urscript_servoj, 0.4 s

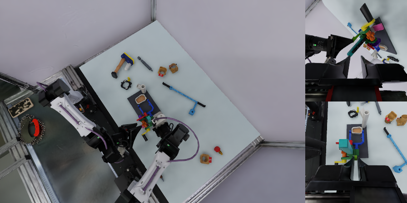R joints 15 88 59 -31 -55 -55, 288 -97 143, 5 86 -51, 100 -6 0, 10. L joints -84 104 74 -33 -50 71, 189 -66 177, 79 -23 -56, -28 69 -67, 36. Camera 217 -169 955, 15 21 -97, 81 -59 0
servoj([0.2592, 1.5423, 1.0320, -0.5410, -0.9666, -0.9556]) # right
rq_move(226) # right
servoj([-1.4716, 1.8109, 1.2994, -0.5711, -0.8650, 1.2443]) # left
rq_move(147) # left

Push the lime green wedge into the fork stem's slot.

servoj([0.2752, 1.5219, 1.0074, -0.4866, -0.9270, -0.9185]) # right
rq_move(255) # right
rq_move(146) # left
